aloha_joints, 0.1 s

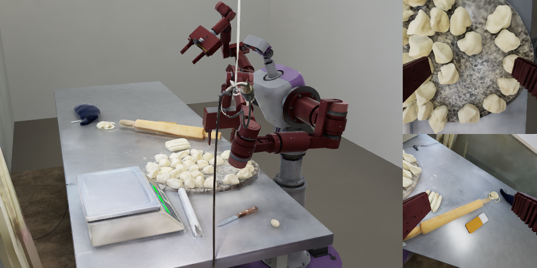R joints 138 19 -38 -117 119 102 15, 261 -469 414, 77 3 -63, 32 -88 35, 92. L joints -30 82 -16 -113 -100 87 -13, 286 19 143, -2 -28 -96, -100 8 0, 92. Camera 978 1677 827, -32 -88 -34, -94 34 0
[-0.531, 1.433, -0.286, -1.971, -1.744, 1.522, -0.225, 1.00, 2.407, 0.337, -0.659, -2.050, 2.076, 1.778, 0.262, 1.00]

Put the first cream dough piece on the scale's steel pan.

[-0.457, 1.576, -0.202, -1.964, -1.649, 1.386, -0.147, 1.00, 2.407, 0.337, -0.659, -2.050, 2.076, 1.778, 0.262, 1.00]
